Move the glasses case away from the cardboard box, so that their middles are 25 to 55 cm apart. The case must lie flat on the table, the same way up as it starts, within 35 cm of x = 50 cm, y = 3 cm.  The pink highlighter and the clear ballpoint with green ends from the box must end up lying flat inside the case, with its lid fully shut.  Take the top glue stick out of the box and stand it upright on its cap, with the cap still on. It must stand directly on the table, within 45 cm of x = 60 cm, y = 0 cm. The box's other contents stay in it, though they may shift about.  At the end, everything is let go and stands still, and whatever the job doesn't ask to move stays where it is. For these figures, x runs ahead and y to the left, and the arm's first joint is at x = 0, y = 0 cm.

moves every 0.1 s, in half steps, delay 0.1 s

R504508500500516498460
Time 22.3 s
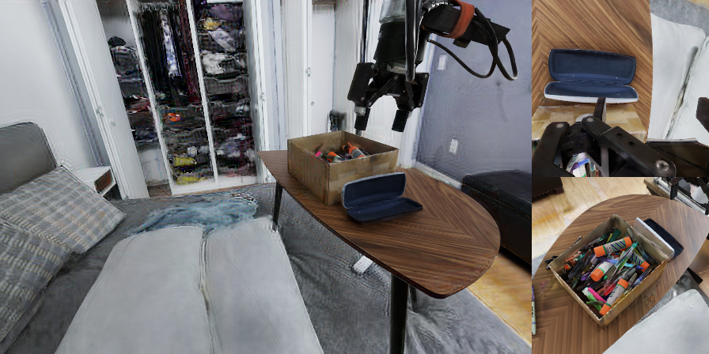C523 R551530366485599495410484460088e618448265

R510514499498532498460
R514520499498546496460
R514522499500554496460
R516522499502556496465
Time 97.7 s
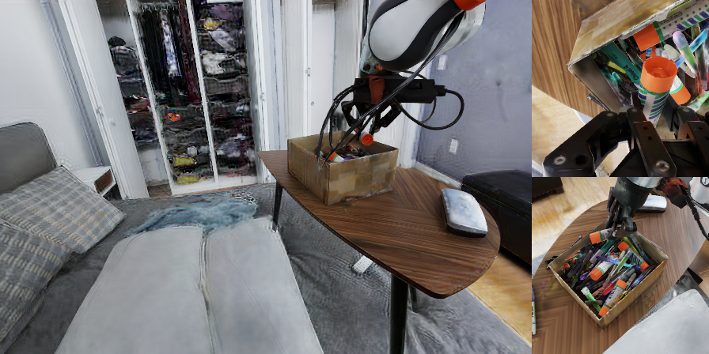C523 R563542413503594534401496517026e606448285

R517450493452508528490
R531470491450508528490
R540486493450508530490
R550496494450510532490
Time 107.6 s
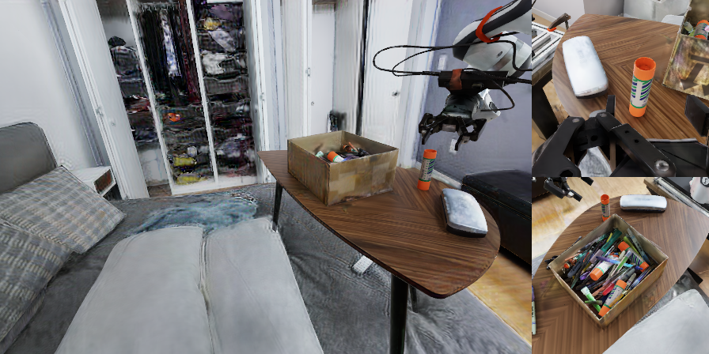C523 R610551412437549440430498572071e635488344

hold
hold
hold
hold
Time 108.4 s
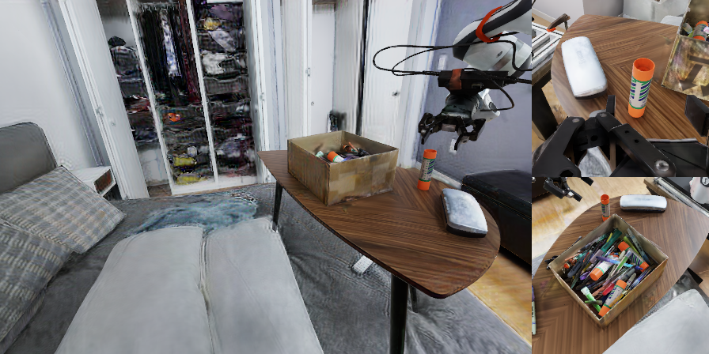C523 R609550412436548440430498572071e635488344

done
